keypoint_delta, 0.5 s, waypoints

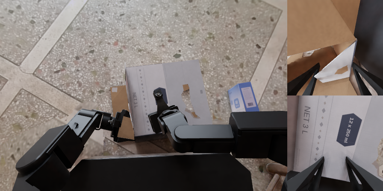R 92 779 109, -12 96 26, 94 2 35, 56. L -5 860 66, 96 19 -21, -22 2 -98, 84. Camera 950, 3 97 24, 100 -4 0

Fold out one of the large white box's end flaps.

R503503498500502499509501500 L457478468484570557461574444
